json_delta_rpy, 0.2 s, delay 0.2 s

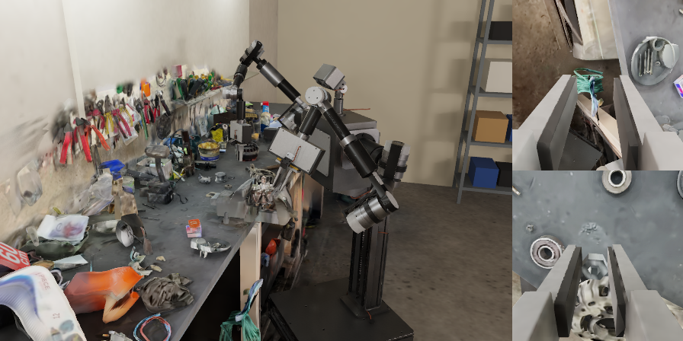R 346 -263 147, 6 7 -100, 8 -99 -7, 13. L 444 428 286, 43 -7 -90, 60 -72 34, 18. Camera 948 1616 805, -32 -88 -34, -94 34 0

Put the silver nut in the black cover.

{"right": {"position": {"x": 23.3, "y": 32.6, "z": 26.6}, "rotation": {"roll": 0.7, "pitch": -3.3, "yaw": 4.3}, "grip": 0.00}, "left": {"grip": 0.21}}
